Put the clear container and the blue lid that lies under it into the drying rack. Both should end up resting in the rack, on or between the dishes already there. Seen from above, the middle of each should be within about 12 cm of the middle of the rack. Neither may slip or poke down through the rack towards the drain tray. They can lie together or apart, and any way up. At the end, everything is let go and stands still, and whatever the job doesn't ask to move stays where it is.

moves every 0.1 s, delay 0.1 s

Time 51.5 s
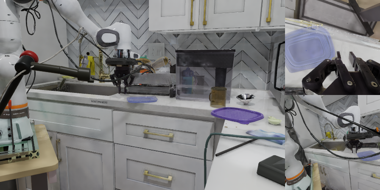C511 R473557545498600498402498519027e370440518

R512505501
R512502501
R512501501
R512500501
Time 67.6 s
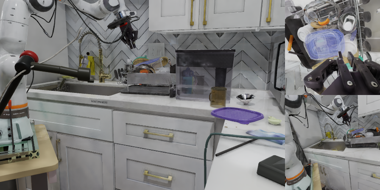C511 R485498618533594502419527551020e376444534

hold
hold
hold
hold
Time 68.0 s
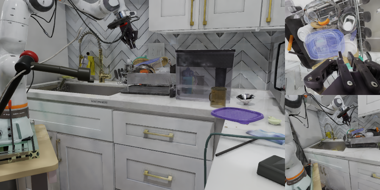C511 R485498618533594502419527551020e376444534

hold
hold
hold
hold
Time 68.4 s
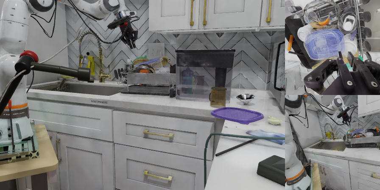C511 R485498618533594502419527551020e376444534

hold
hold
hold
hold
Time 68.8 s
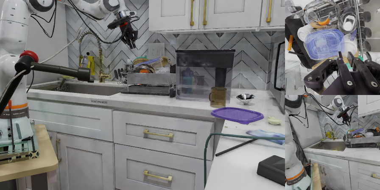C511 R485498618533594502419527551020e376444534

done
